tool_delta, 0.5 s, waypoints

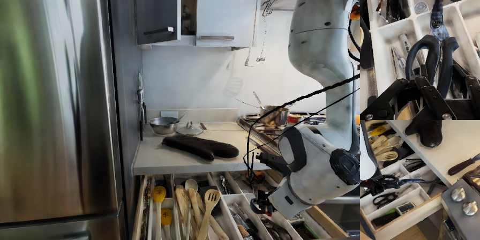R 296 454 560, -10 78 62, 97 22 -12, 40. Camera 400, 0 26 96, 100 0 0

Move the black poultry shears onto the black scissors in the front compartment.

R468512448506498485462
